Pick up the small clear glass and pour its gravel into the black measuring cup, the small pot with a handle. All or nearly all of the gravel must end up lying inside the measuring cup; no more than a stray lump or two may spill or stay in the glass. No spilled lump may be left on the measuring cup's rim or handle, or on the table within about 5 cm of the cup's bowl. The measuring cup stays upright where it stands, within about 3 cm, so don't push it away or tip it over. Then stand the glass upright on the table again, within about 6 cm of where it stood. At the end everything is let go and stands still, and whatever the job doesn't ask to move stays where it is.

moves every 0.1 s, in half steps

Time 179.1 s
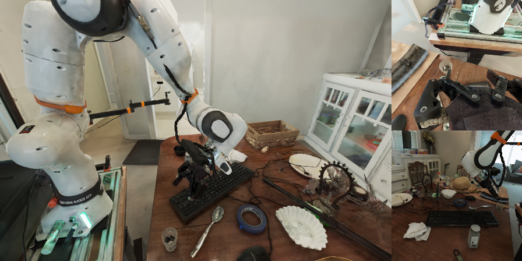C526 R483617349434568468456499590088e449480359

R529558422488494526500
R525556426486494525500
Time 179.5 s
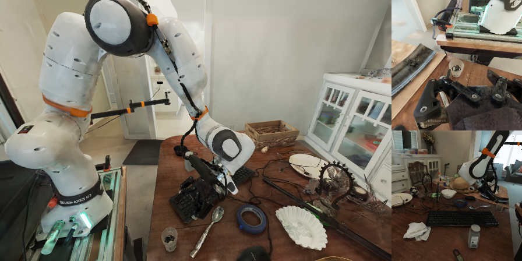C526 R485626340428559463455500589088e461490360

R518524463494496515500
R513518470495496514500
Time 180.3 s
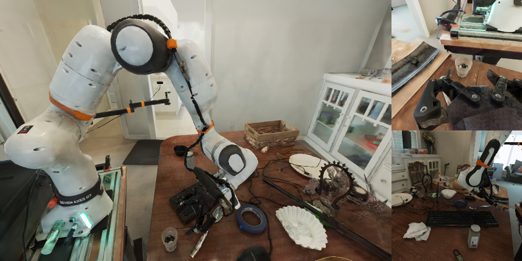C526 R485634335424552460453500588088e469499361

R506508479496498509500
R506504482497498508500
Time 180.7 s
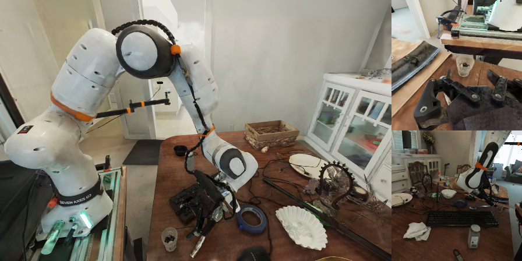C526 R485636334424550459453500588088e471501361

R505490486
R507490488
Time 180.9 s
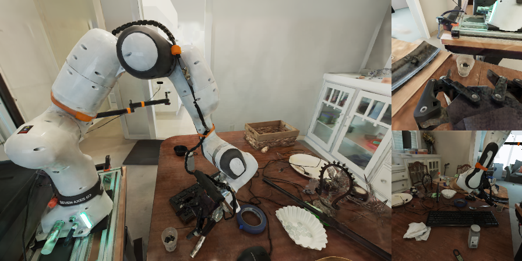C526 R486636334424550459453500588088e471502361

R506490489
R504492491
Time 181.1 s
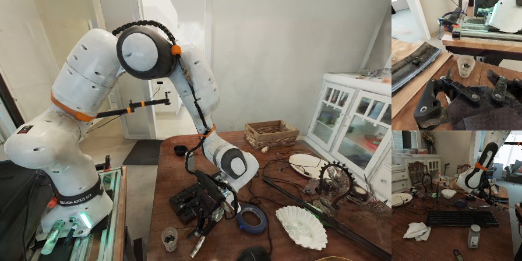C526 R486635333423549458452500588088e471502361

R502496494
R501498496
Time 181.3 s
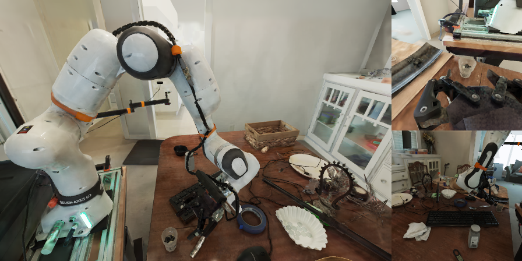C526 R486635332423548458452500588088e471502361

hold
hold
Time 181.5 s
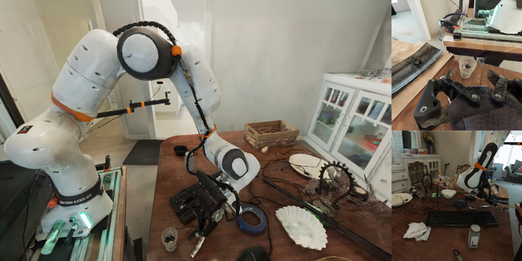C526 R486635332423548458452500588088e471502361

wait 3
R484518495
R467534490
R450548480
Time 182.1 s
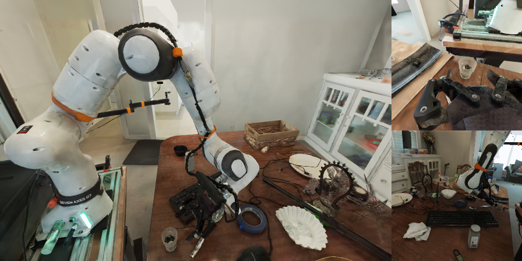C526 R484636331422547458452499588088e472503361

R438556473
R440550473
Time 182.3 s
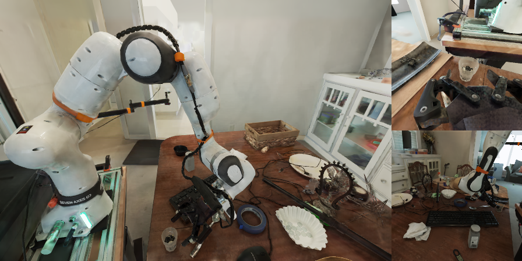C526 R480640329422546458452498588088e473504361

R448540476500502493500
R462526481500502493500
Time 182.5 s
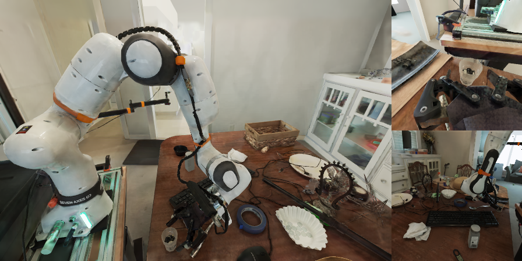C526 R477642328421545458452498588088e473505360

R472518487499502492500
R480512493499502492500
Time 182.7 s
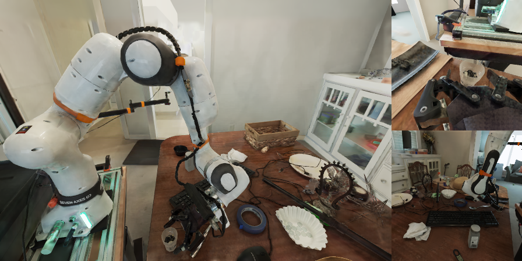C526 R475643326421545458452497588088e473505360

R485510496499502492500
R488510499499500492460
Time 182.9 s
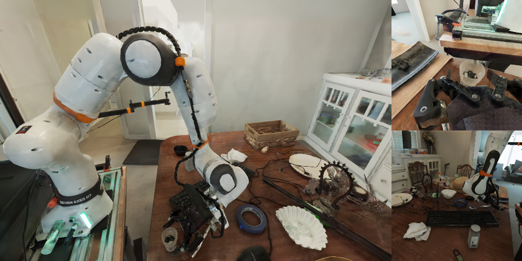C526 R474643326421545458452497588087e473505360

R491508498500500490460
R493508500500502490460
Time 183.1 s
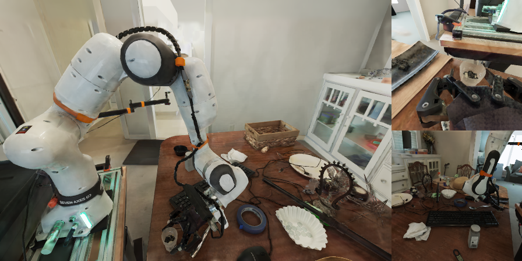C526 R474644326421545458452497588071e473505360

R493506500499502492460
R493506500499502492460
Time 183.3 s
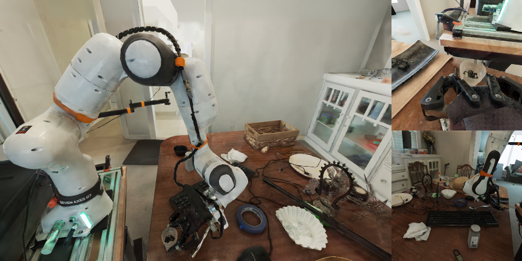C526 R474644326422546458452498588052e473505360

R493502500499502492460
R494500501499502494460
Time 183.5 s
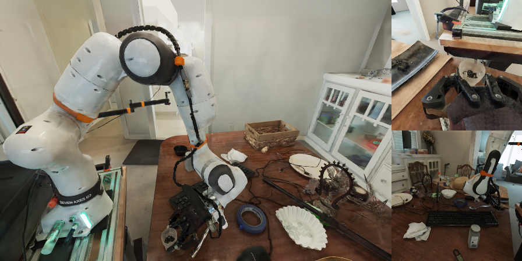C526 R474644326422547458452499588049e473504359

R496500502499502494460
R497500500500500497460
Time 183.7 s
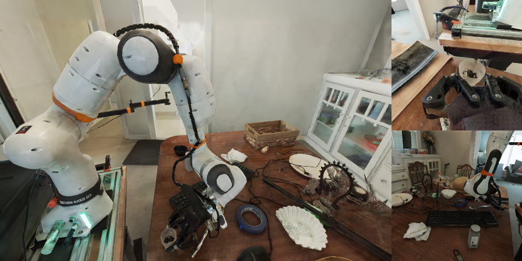C526 R473644326423548458452500588049e472503359

hold
hold
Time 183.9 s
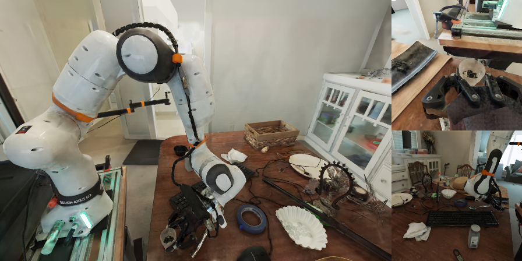C526 R473644326423549458452500588049e472503359

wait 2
R500472503
R502444504
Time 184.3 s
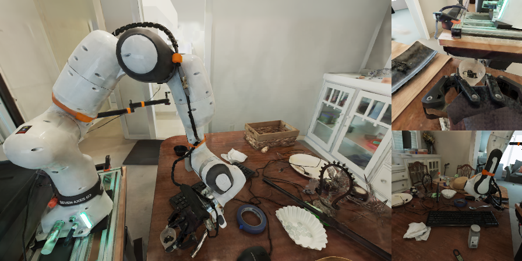C526 R473644326423549458452500588049e472502359

R501404516
R500370527499502502490
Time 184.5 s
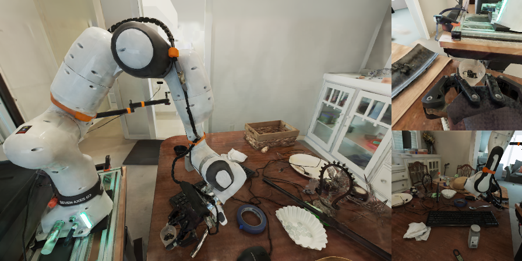C526 R474639327423549459453500588049e469499359

R496352549499504504490
R493350570499506504490
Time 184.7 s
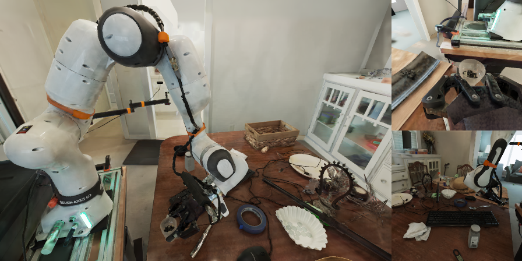C526 R474630329423549459453501588049e464493359

R487368588502508504490
R485388596502508504490
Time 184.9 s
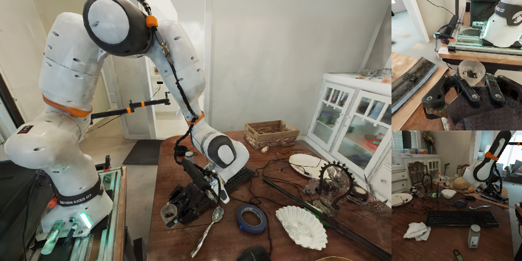C526 R475621334423549460454501589049e459488359

R481410598501508506490
R482424597500510507490
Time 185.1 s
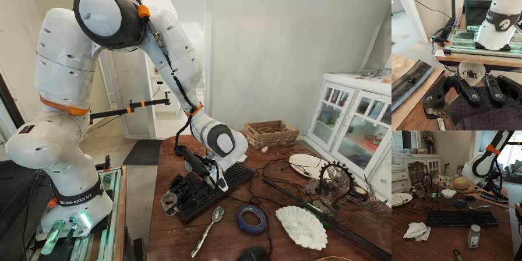C526 R474615341423550461455501589049e455485360

R483436600500510507490
R486442602500510507490
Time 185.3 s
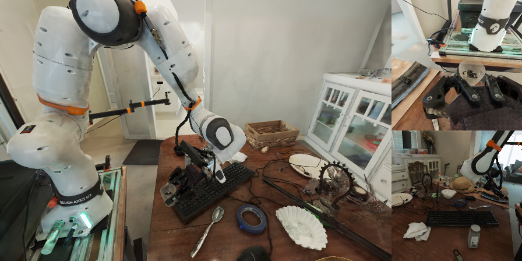C526 R473612347422549462457501590049e453483361

R490444603501510506490
R495448606501510506490
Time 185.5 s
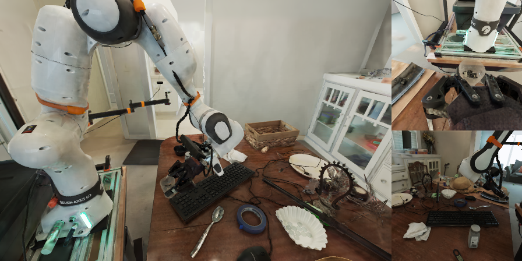C526 R472609353421549463458501591049e452483363

R498450609502510507490
R498452609501510508490
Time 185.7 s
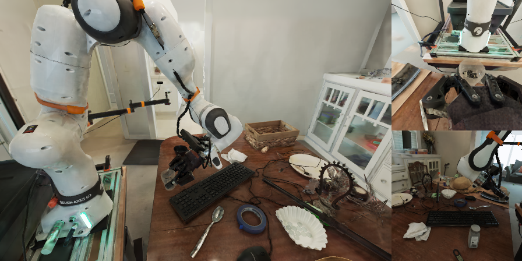C526 R471607360421549465460501592049e451482364

R499458612504506511490
R498462613510504513490
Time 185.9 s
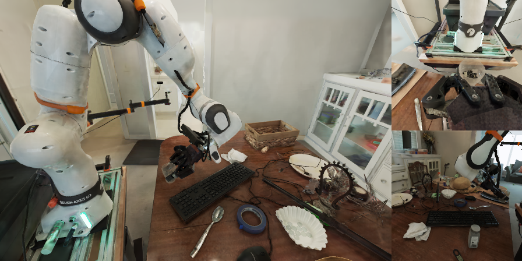C526 R471605367420549466461500592049e450482365

R498464613512502514490
R499470614518498516490
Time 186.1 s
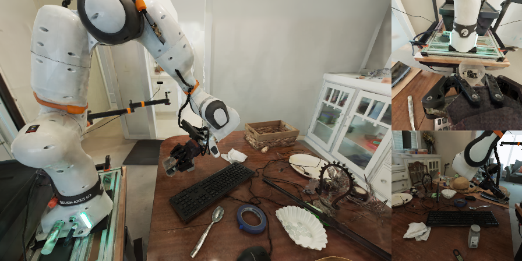C526 R470603374420550467460497592049e450482366

R501474616521496518490
R501478616527494520490
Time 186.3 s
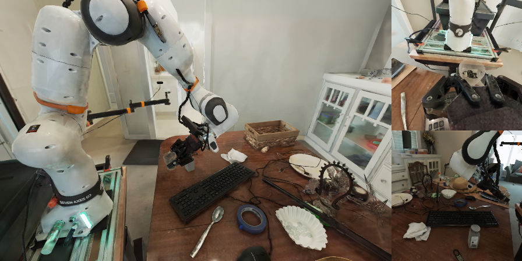C526 R470602382419550469460492591049e450483368

R501484616530492523490
R501486616532490524490
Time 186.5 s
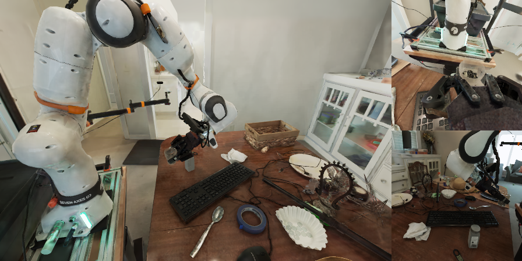C526 R470601389419550470458486590049e451484369

R499488614532490524490
R500490617532488524490
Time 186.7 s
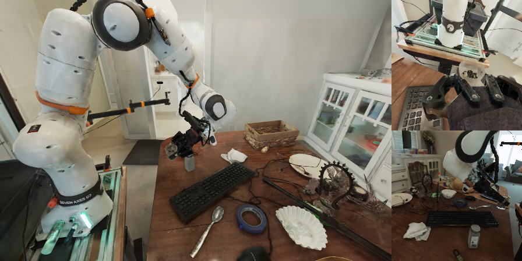C526 R470601396418550472456478587049e452485371

R500492617535488524490
R500492617535488524490
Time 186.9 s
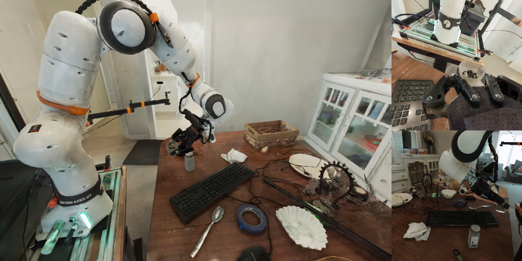C526 R469602404418550473454471584049e453487373

R500494617535490524490
R500496617535488524490
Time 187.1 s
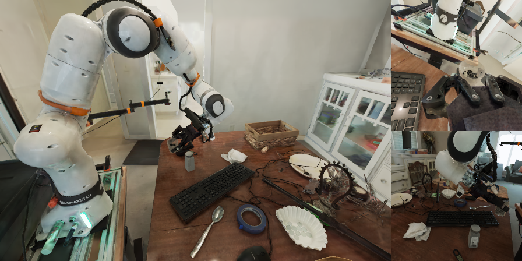C526 R469602411417550474453464581049e455489375

R498498616535488524490
R498500616535488524490
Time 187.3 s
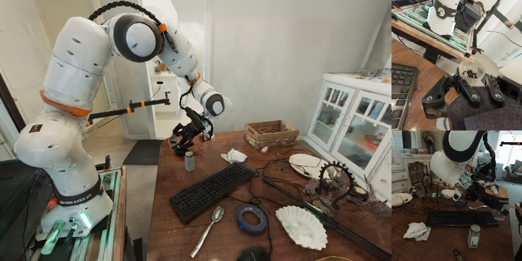C526 R469603418417550476452457577049e457491377

R497504618535488524490
R496504615533488522490
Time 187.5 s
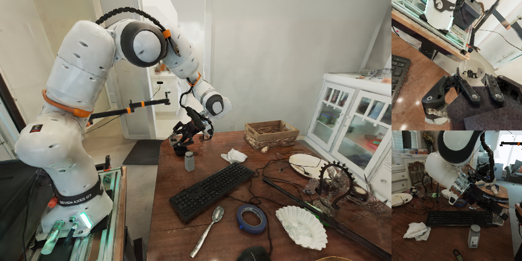C526 R468604426416550477451451572049e459494379

R496508615535488524490
R496512615535488524490
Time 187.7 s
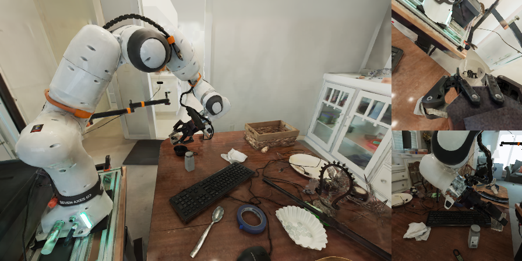C526 R468605431416550478451446568049e460497380

R498514613535488524490
R496518612536488522490
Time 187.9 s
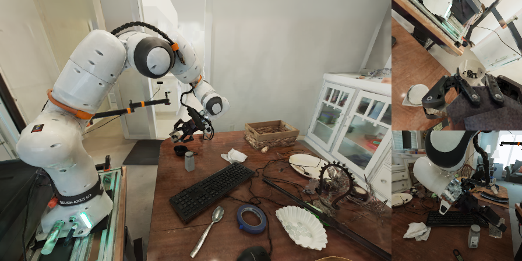C526 R468607440415549480450439562049e462501383

R496522612536488522490
R497524610534488521490
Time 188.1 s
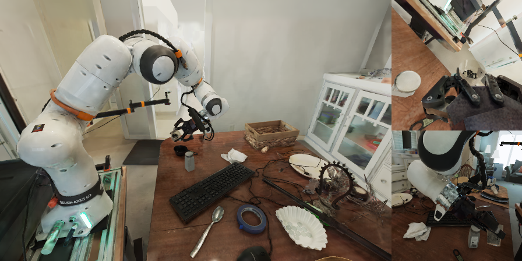C526 R468609447415549481450433556049e464506386

R497530610536488519490
R496536609537488520490
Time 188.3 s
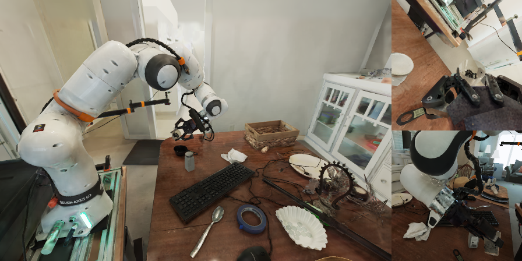C526 R467611453414548483450429549049e466511388

R495538606537488520490
R495546604536488519490
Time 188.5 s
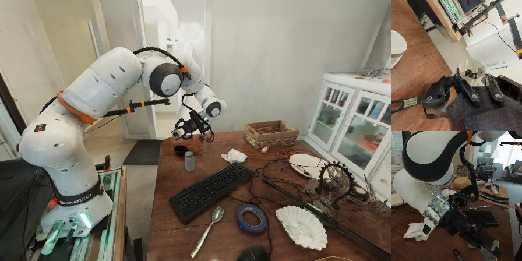C526 R467614460414548484450424542049e467516391

R495550596532488517490
R496548585528490516490
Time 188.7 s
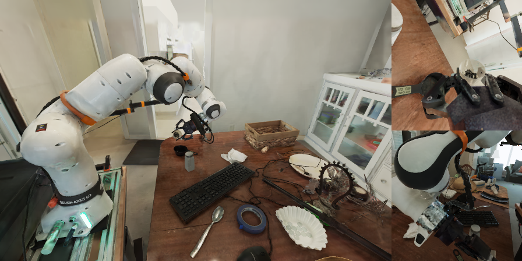C526 R467618466413548485450421536049e468522394

R498542573526490515490
R499526552519492514490
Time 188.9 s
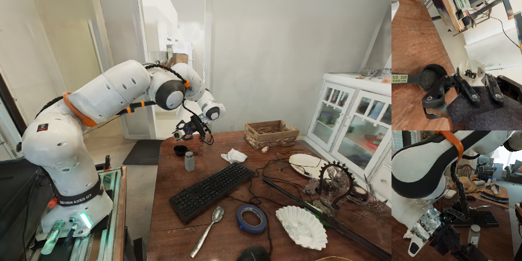C526 R467621471413547486451419532049e468528396

R498522539515492514490
R497518530512494511490
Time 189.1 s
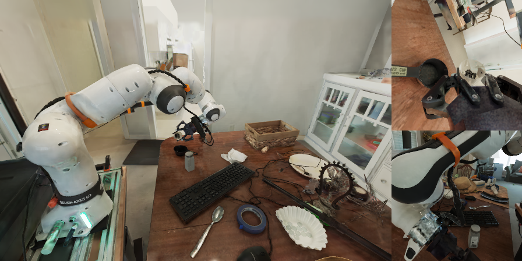C526 R467623473413547487451418530049e469531397

R495516526510494510490
R492516524509492512490
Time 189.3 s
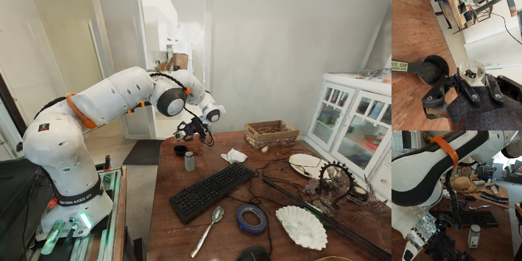C526 R468625474413547488452418529049e469534398

R490514523507492510490
R490514520507492510490
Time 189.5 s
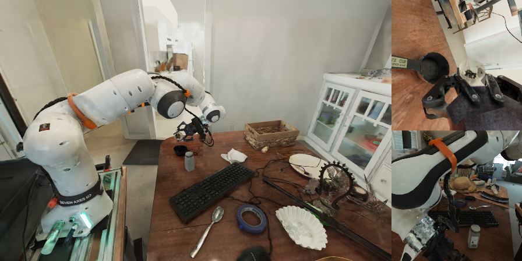C526 R468626476412547488452417529049e468536399

R491516518507492510490
R491516516507492510490
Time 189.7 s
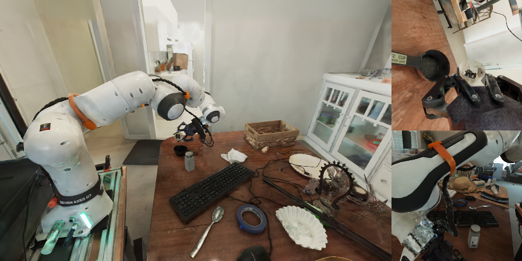C526 R467627477412547488452417528049e468538400

R492512511506494509490
R491506508506494509490
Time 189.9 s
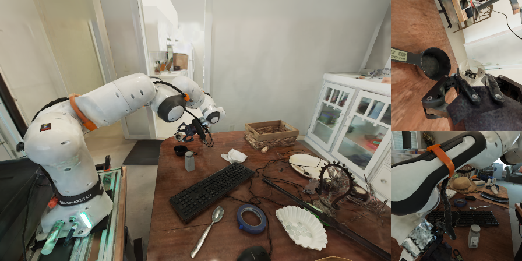C526 R468628478412546488452417528049e468540400

R489502504506494509490
R490498503506492509490
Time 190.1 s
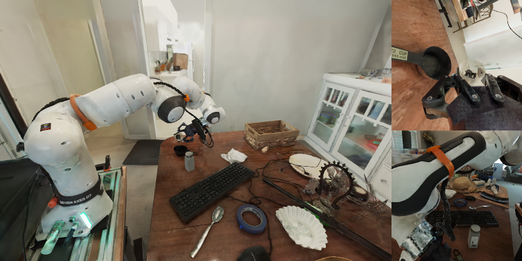C526 R468628478412546489452417528049e468540401

R489498502504492508490
R489498502504492508490
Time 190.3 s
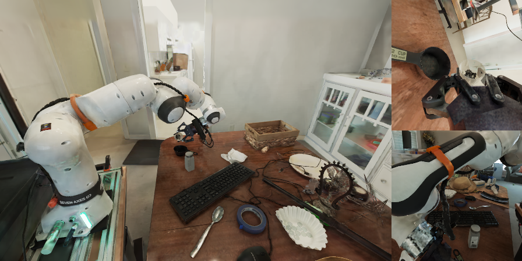C526 R467628478412545487453416527049e468541401

R492502504505494506490
R496502505504496505490
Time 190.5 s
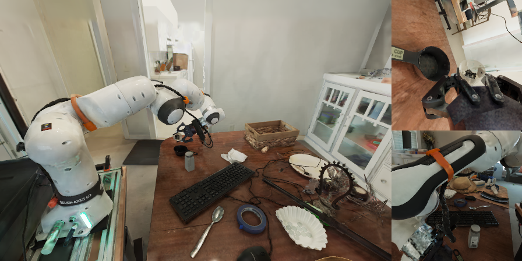C526 R466628478411544486454415525049e467543402

R502498504
R506496502
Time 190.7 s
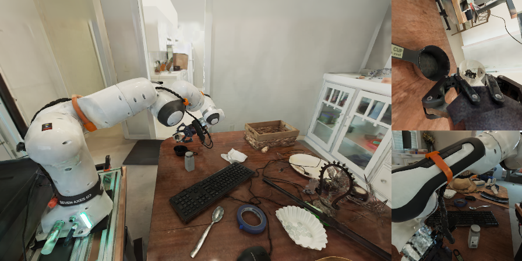C526 R466629478411543486455414525049e467545402

R506494502
R503494502
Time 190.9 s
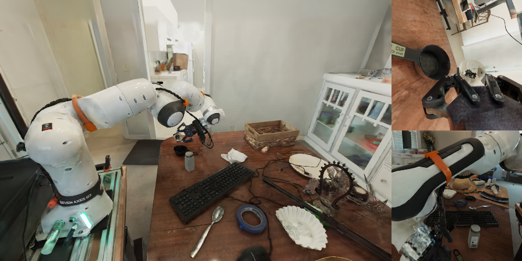C526 R467628478411543486455414524049e467545402

R500496500
hold
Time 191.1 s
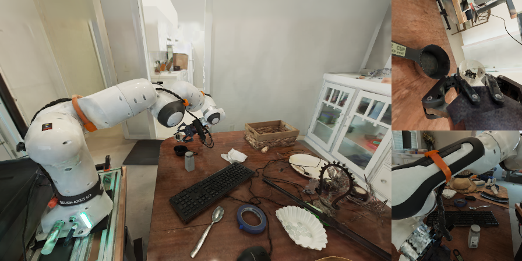C526 R467628479411543486455414524049e467545402

R496500499
R496500499
R496500499
R496500499
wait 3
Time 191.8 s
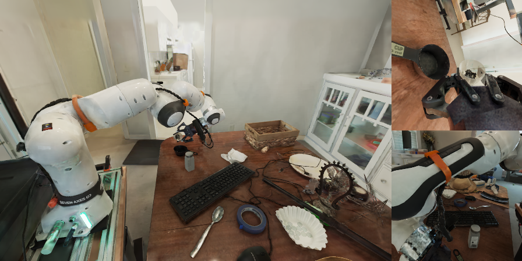C526 R466628479411543486455414524049e467545402

hold
hold
